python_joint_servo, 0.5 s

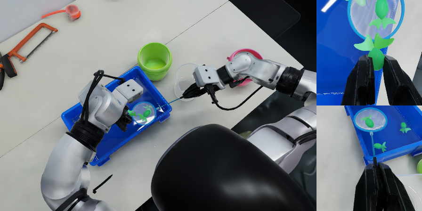R joints 19 -78 -11 -21 49 5 51, 208 -169 153, 33 76 -57, 92 -39 1, 4. L joints -100 29 -75 11 -32 69 -71, 268 3 144, -19 -20 -96, -98 -4 20, 14. Camera 96 39 726, 24 -21 -95, -66 -75 0
right.servo_j([0.330, -1.370, -0.196, -0.363, 0.862, 0.094, 0.883])
right.gripper.move(0.004)
left.servo_j([-1.750, 0.501, -1.308, 0.193, -0.561, 1.206, -1.231])
left.gripper.move(0.014)

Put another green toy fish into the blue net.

right.gripper.move(0.000)
left.servo_j([-1.756, 0.377, -1.310, 0.276, -0.530, 1.151, -1.207])
left.gripper.move(0.007)
